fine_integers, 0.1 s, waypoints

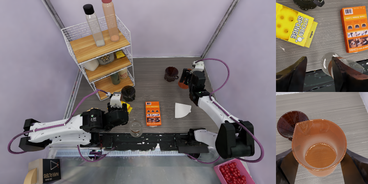R 383 -309 190, 93 -17 -32, -17 -99 1, 69. L 131 118 192, 72 -23 -65, -16 -97 18, 44. Camera -112 15 855, 49 2 -87, -1 -100 -3
38317,-30884,18992,24579,-2028,17633,6850,13068,11835,19197,26664,-1088,11734,4365

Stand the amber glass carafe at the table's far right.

42044,-35141,20032,24276,-2070,18084,2688,7813,9702,17273,28699,-316,9909,4372
